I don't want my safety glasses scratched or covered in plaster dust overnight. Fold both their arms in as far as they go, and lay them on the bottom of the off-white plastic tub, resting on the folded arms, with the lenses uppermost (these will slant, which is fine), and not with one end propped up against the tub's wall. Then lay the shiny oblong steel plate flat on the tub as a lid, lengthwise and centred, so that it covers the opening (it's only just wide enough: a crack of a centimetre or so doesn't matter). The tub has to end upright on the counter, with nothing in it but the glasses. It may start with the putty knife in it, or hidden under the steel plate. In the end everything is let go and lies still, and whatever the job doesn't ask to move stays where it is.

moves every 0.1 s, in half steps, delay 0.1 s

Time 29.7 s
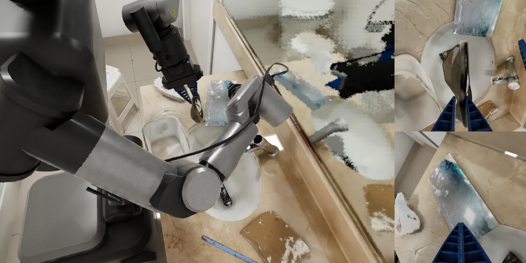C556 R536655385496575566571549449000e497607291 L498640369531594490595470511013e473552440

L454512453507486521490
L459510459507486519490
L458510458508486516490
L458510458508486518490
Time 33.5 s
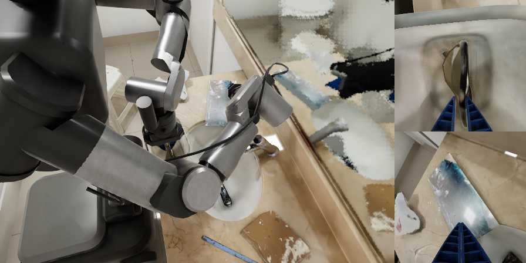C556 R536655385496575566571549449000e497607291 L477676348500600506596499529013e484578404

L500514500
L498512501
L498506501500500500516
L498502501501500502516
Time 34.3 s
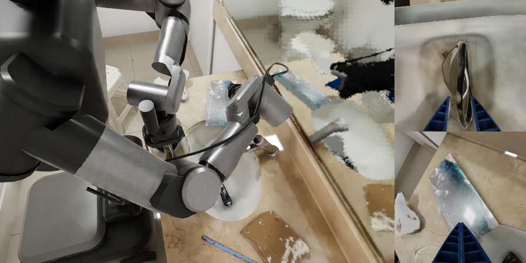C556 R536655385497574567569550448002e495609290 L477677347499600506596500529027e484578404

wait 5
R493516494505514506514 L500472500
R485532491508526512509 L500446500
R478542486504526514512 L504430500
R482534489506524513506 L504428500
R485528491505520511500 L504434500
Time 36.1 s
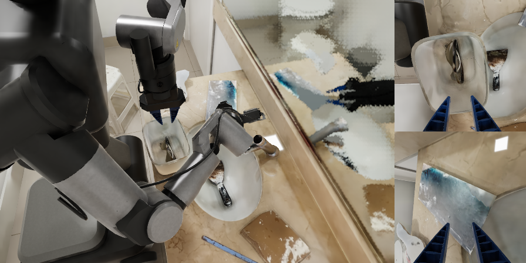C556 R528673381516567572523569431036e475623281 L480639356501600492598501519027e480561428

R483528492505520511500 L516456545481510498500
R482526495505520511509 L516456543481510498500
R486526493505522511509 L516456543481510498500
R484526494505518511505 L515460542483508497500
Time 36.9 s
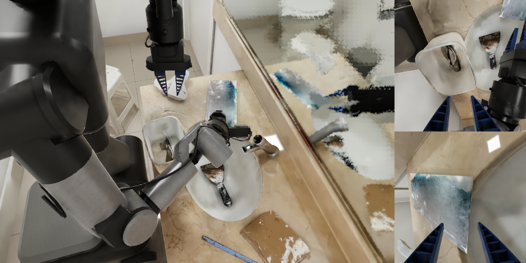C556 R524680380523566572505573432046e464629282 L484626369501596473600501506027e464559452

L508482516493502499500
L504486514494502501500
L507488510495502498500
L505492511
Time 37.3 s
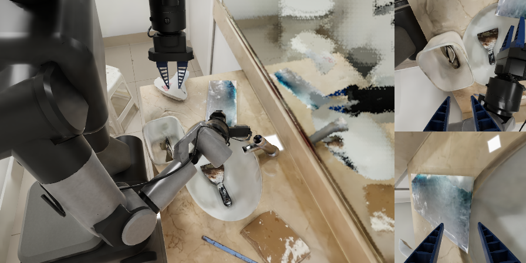C556 R525679380523566572505573432046e463629283 L485623372501595469600500503027e460558456

L504492509497502499500
L504492509496502500500
L505490511
L503494507497500499500
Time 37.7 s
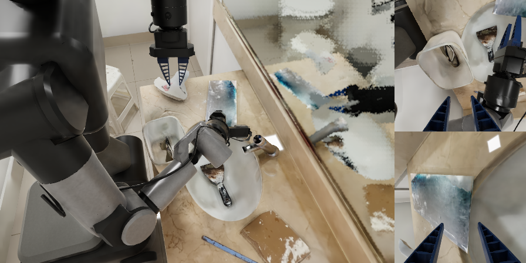C556 R524680379523566572505573432046e463629283 L485621373500594466600500502027e458558458

L502498504
hold
hold
hold
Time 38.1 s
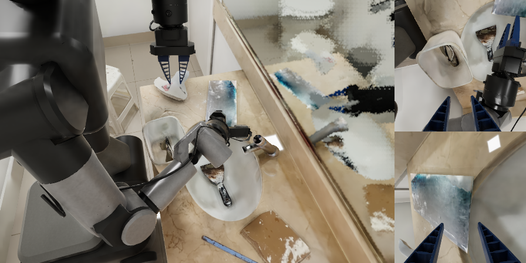C556 R524680379523566572505573432046e463629283 L486621374501594466600500502027e457558459

R505514515
R508526527
R505520524
R502516519
R505516520
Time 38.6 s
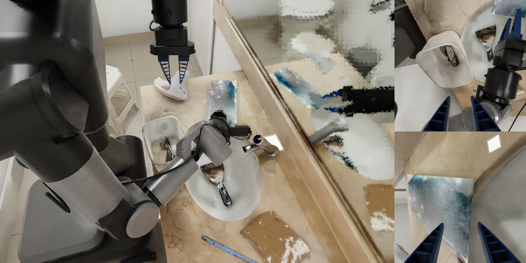C556 R526684384523566572504573432046e465629287 L486621374501594466600500502027e456558459

R502516519
R503512516
R501508511e518494501
R501506511e519492498
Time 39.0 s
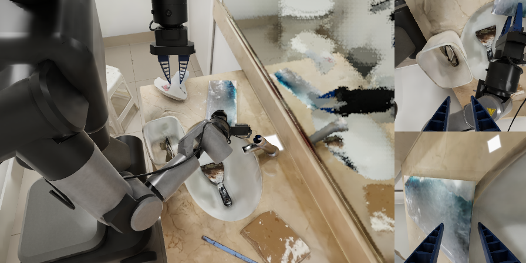C556 R527686387523566572504573432046e466629289 L486621374501594466600500502027e456558459

R502510508
R502510510
R501508511
R500506509
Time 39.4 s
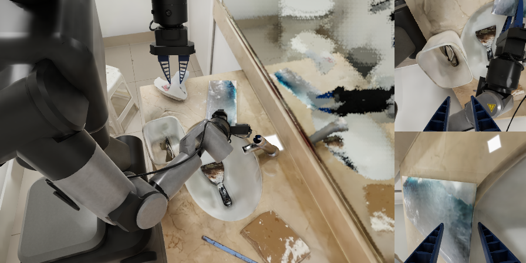C556 R528688388524566572504573432046e468628290 L486621374501594466600500502027e456558459

R499504507501498502460
R498502505500498500460
R499500503500500500469
R497504499500500500470
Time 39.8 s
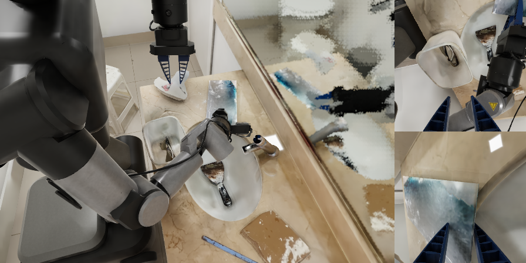C556 R528688389523565572505573432031e469628291 L486621374501594466600500502027e456558459

R497504499500500500471
R495504498498500501471
R497504497
R497504499e506496495
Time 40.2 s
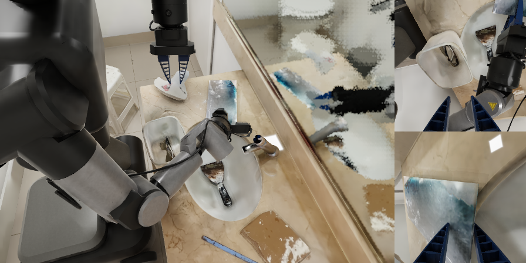C556 R528688389523565572504573432030e469628291 L486621374501594466600500502027e456558459

R497504499
R499504498
R498504496
R499504498
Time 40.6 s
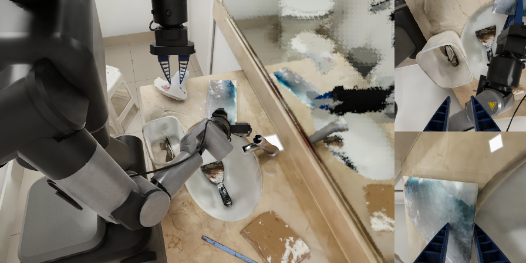C556 R527688389523565572504573432030e469628290 L486621374501594466600500502027e456558459

R499504498
hold
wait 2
R501476502511500499490
R500448504524502500490
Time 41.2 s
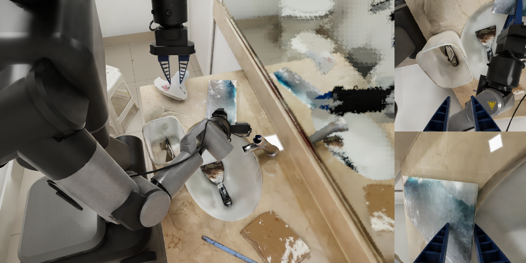C556 R527687389522564573505574433029e469628289 L486621374501594466600500502027e456558459

R505428511530504499472
R508422512532506498477
R509410516536506497481
R510402517539506498485
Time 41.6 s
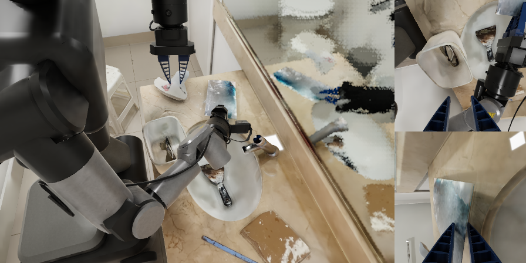C556 R526671391524544587504589454010e466628283 L486621374501594466600500502027e456558459

R511396515541506499489
R510392508541506499494
R511382499542508500500
R512372492544508500500
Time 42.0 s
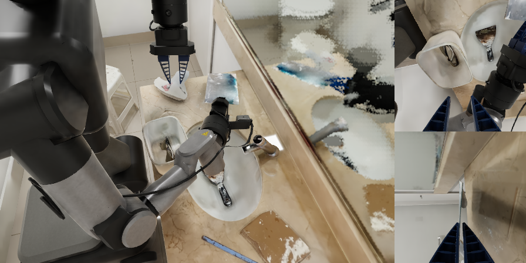C556 R526651392526519595503598480005e460629280 L486621374501594466600500502027e456558459

R491390462539502499500
R475408437533496500497
R474450428518494501497
R475478432508494498497
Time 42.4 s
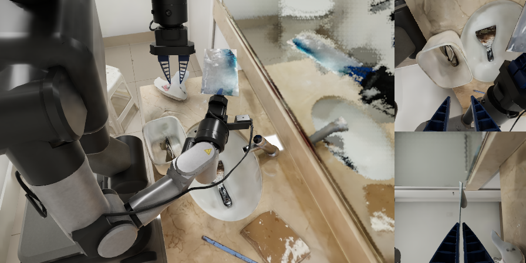C556 R519639381521503598503600497005e452629275 L486621374501594466600500502027e456558459

R474488435504494500497
R488486459
R488488459504496498497
R476486447505492497497
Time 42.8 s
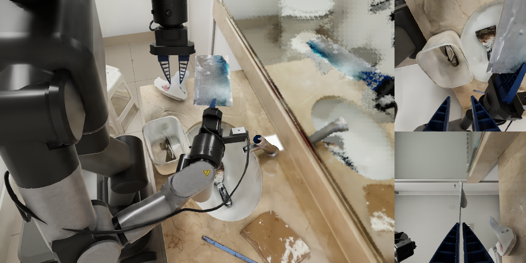C556 R513639371514502599503600498005e447627269 L486621374501594466600500502027e456558459

R474492435504494500497
R487490458
R488492459504496498497
R477492449505492497497
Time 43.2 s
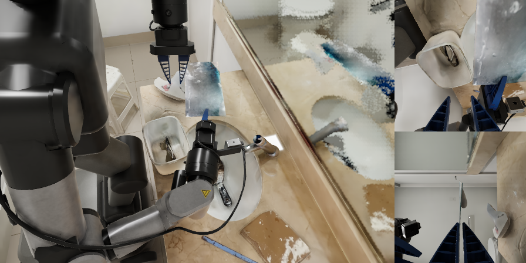C556 R506640361508501600503600499005e444625264 L486621374501594466600500502027e456558459

R476502438503494501497
R489496461
R489498461504496498497
R478502448505492497497
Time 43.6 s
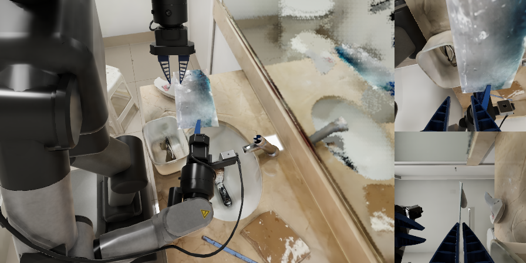C556 R500642351501500600503600500005e441623260 L486621374501594466600500502027e456558459

R477510440502494499497
R490500463
R490502463502496499497
R479506450504492498497
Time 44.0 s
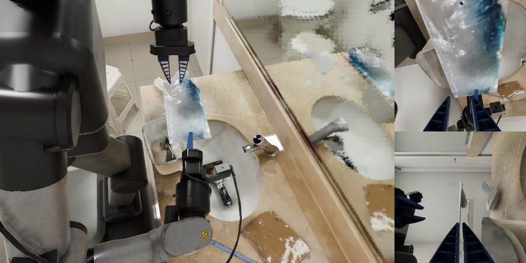C556 R495645343496500600503600500005e441621257 L486621374501594466600500502027e456558459

R479512446504494500497e513476470
R490504465e514476469
R489508472500496500497
R490504474502496499497
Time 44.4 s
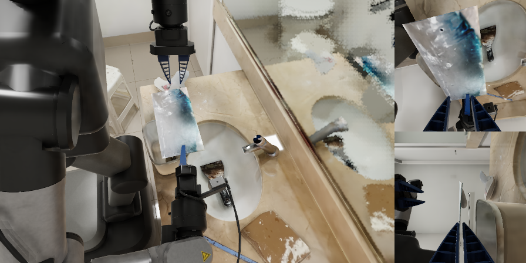C556 R490649333491500600502600501005e442617252 L486621374501594466600500502027e456558459

R494502477502496499497
R496498482e518482481
R500496487504500498497e520478477
R498500490
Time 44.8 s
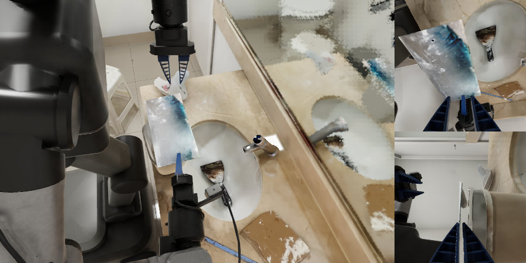C556 R487651328489499599502600501005e444615250 L486621374501594466600500502027e456558459

R502496495502498499497
R504492494
R505494496e518484487
R505494496e519482484
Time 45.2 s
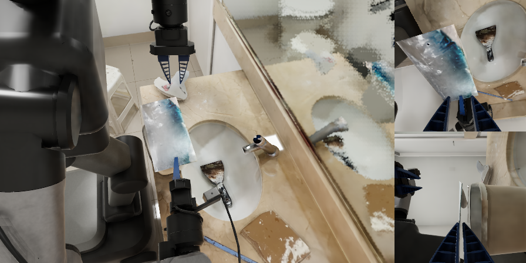C556 R486652326487499599502600501005e446613248 L486621374501594466600500502027e456558459

R500498496502498499497
R504494500
R509490505
R510490507e509494496
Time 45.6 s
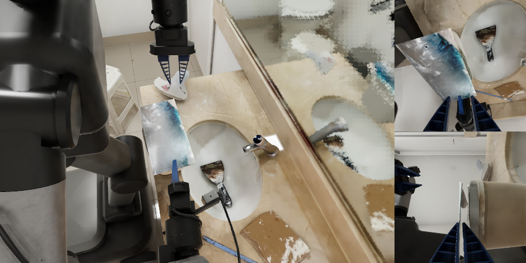C556 R485652325486499599502600501005e448611246 L486621374501594466600500502027e456558459

R510490507e509494496
R509490505
R511490506
R509492505
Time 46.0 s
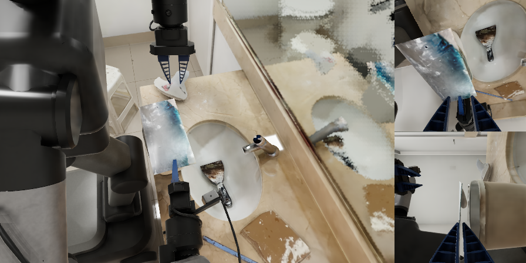C556 R485652325486499599502600501005e448610246 L486621374501594466600500502027e456558459

R505496502
R501498502
hold
hold
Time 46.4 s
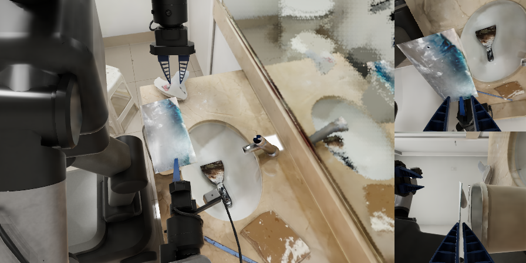C556 R486651326486498599503600502005e449611247 L486621374501594466600500502027e456558459

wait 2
R501510497501496497497
R501518497500494496497
R502520499501494497497
R500514500501494497497e531498505
R500510500e528492498
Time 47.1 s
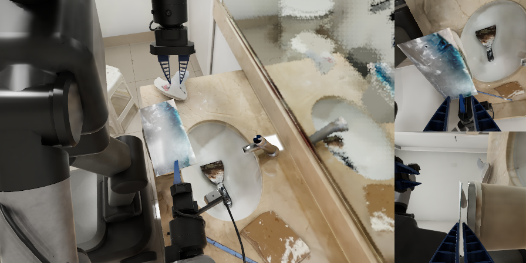C556 R486654325483497598506600504005e452612248 L486621374501594466600500502027e456558459

R499512498
R499514498
R500512500500498500497
R498512501e519498502
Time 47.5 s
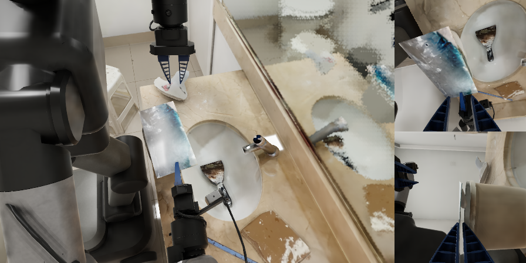C556 R486657325482498598506600503005e455611248 L486621374501594466600500502027e456558459

R501506502e515494500
R499504498
hold
hold
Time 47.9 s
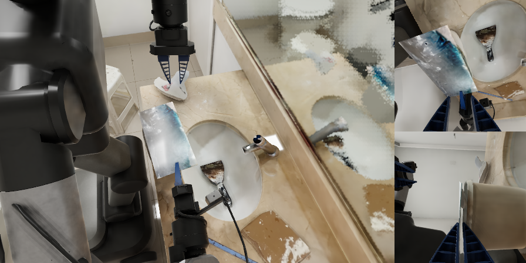C556 R486657325481498598506600503005e457611249 L486621374501594466600500502027e456558459

hold
R499502498500500500519
R499502498500500500519
R498502501500500500513
hold
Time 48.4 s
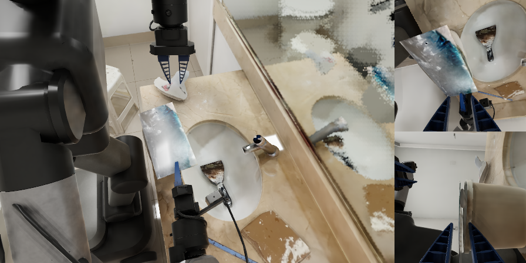C556 R486657325481498598506600503022e457611249 L486621374501594466600500502027e456558459

hold
R500500500
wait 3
R506500475500514500500
R512500455500526500500
R508504455498524501500
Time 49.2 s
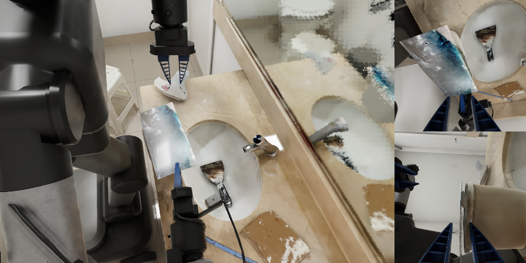C556 R487657321490498599506600503022e454610247 L486621374501594466600500502027e456558459

R506496464494522501500
R508490470492522502500
R504490470492520502500
R502494479496514500500e482468475
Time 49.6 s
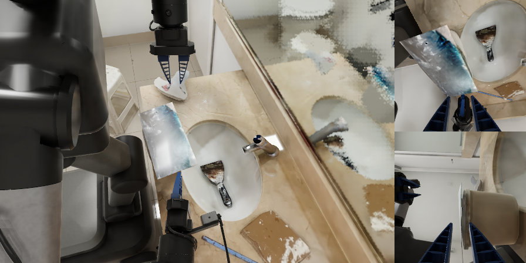C556 R489656315506502600506600498022e445603241 L486621374501594466600500502027e456558459

R502484479487518501500e470442463
R501476478478524504500
R496480482486516502500
R492494493
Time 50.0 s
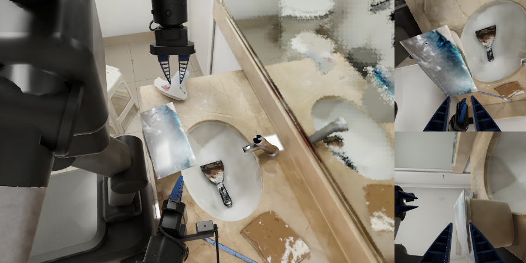C556 R490653311519512597504599487022e439594235 L486621374501594466600500502027e456558459

hold
hold
hold
hold
